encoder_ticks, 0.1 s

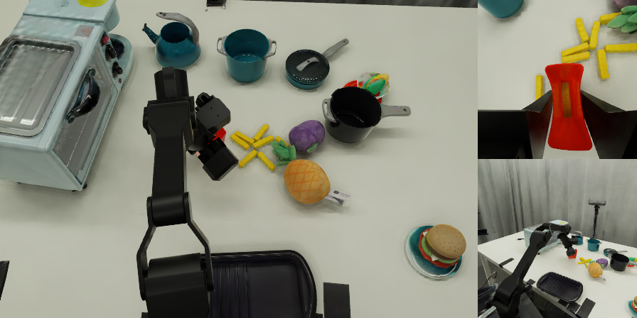R joints 25 148 128 -47 18 56, 551 197 60, 46 -13 -88, -54 -83 -16, 31. Camera 149 2 769, 47 15 -87, 30 -95 0
2332,3731,3500,1511,2258,2688,31

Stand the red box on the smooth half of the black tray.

2323,3608,3384,1509,2255,2680,28
